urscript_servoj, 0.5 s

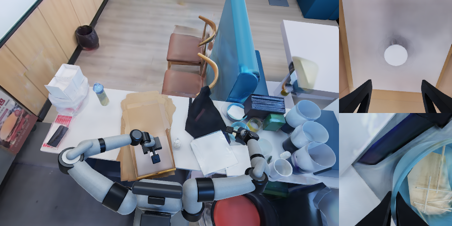R joints -70 72 -79 -77 15 7 -52, 426 -470 46, 19 3 -98, 93 -33 17, 5. L joints -101 61 -96 -131 -5 -7 -67, 270 77 128, 0 0 -100, -40 92 0, 59. Camera -101 -42 1186, 51 3 -86, 9 -100 1
servoj([-1.2208, 1.2550, -1.3857, -1.3362, 0.2666, 0.1286, -0.9027]) # right
rq_move(241) # right
servoj([-1.7681, 1.0713, -1.6835, -2.2783, -0.0845, -0.1158, -1.1672]) # left
rq_move(87) # left

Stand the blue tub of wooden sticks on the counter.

servoj([-1.3209, 1.3050, -1.3910, -1.3918, 0.2286, 0.0777, -0.9818]) # right
rq_move(255) # right
servoj([-1.7533, 1.0313, -1.6209, -2.2007, -0.0497, -0.1943, -1.1785]) # left
rq_move(181) # left
